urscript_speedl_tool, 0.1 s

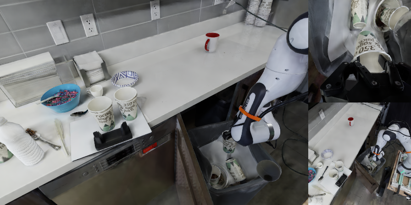R 374 795 590, -6 97 22, -95 1 -33, 53. Camera 517, -4 65 76, 100 7 0

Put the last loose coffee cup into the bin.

speedl(in_tool([0.028, 0.000, 0.113, 0.00, 0.00, 0.00]), a=5)
rq_move(102)
